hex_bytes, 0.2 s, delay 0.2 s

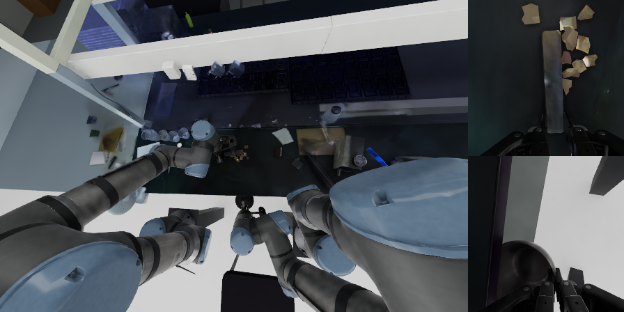R -75 817 -55, -4 97 24, 16 25 -96, 5. L -190 767 226, 0 100 0, 10 0 -100, 23. Camera 782, -16 95 26, 99 17 0

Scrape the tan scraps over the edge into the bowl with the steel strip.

800800800800800800FF28008C97F97FB7FF77DBE5
